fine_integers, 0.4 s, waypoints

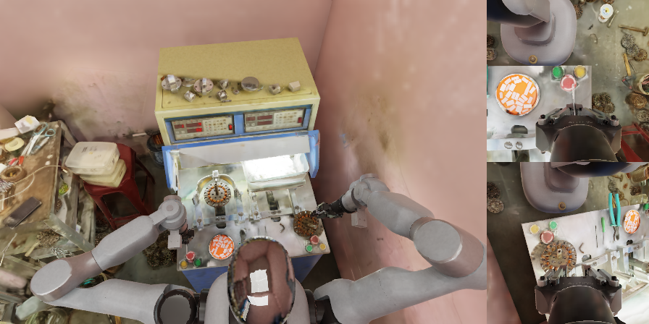R 363 -242 164, 11 42 -90, 3 90 43, 31. L 278 277 64, -1 1 -100, -11 99 1, 5. Camera -92 29 1226, 56 2 -83, 2 -100 -1
36266,-24218,16373,780,29622,6677,3096,27750,27739,6427,1728,-31307,-99,463

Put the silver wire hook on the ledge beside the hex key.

36254,-24235,16362,797,29630,6680,3125,30088,12749,6696,1933,-31422,651,0
